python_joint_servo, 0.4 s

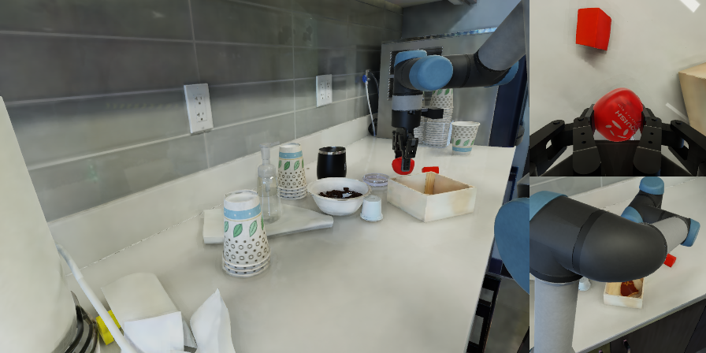R joints -223 -70 103 -123 -90 89, 509 -290 62, 0 1 -100, -74 67 1, 44. Camera 83 535 328, 76 -57 -31, -62 -78 -7
arm.servo_j([-3.890, -1.218, 1.806, -2.153, -1.572, 1.553])
arm.gripper.move(0.044)

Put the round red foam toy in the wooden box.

arm.servo_j([-3.891, -1.256, 1.771, -2.089, -1.571, 1.551])
arm.gripper.move(0.004)
